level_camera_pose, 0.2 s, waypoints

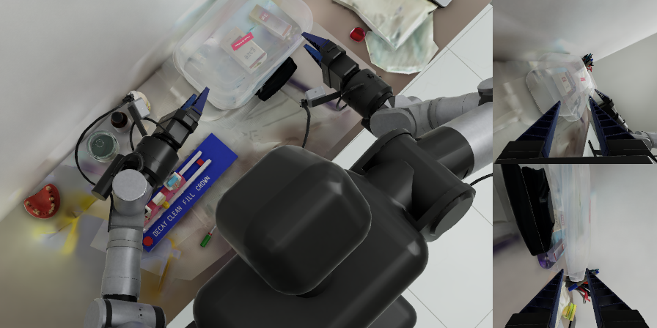R 137 1324 542, -68 29 67, -19 -96 22, 45. L -104 1292 407, 43 24 87, 52 -86 -2, 59. Camera 1439, 0 98 19, 100 0 0
R534831385432529567481404522045 L474823352543524587552414498059

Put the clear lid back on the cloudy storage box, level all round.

R532832387432529567481404522001 L474823352543524587552415498059
